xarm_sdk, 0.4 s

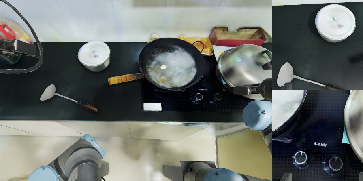R 362 -440 213, 47 17 -87, 19 -98 -9, 87. L 377 351 403, 48 -2 -88, -4 -100 0, 88. Camera 81 -9 741, 45 1 -89, 1 -100 -1
right.set_servo_cartesian([361.5, -439.6, 213.4, -174.2, -29.4, 7.8])
right.set_gripper_position(843)
left.set_servo_cartesian([377.4, 351.1, 403.4, 179.7, -28.4, -2.1])
left.set_gripper_position(850)

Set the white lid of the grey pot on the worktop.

right.set_servo_cartesian([355.4, -461.5, 259.6, -174.0, -29.6, 12.9])
right.set_gripper_position(848)
